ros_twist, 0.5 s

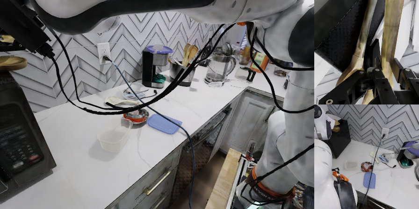R 678 469 412, 61 53 -58, 36 47 81, 23. Camera 163 511 504, 47 -69 -55, -80 -60 7

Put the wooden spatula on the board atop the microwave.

twist: {linear: {x: 0.057, y: 0.099, z: -0.009}, angular: {x: 0.07, y: -0.06, z: -0.13}}
gripper: {position: 0.000}
